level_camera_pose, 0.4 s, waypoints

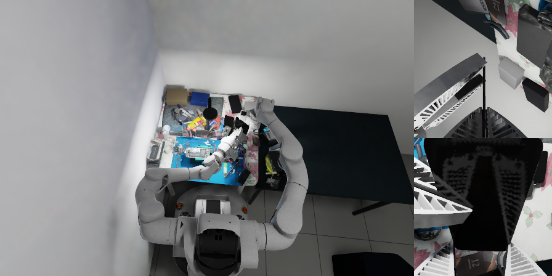R 281 1277 767, -5 99 14, 23 -13 97, 64. L 221 1242 752, 53 23 82, -68 69 25, 3. Camera 1399, 1 87 48, 100 -1 0
R570819442495599514523487597064 L555811438553523582432569525003

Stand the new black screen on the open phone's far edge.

R570819442495599514523487597082 L555811438553523582432568525000
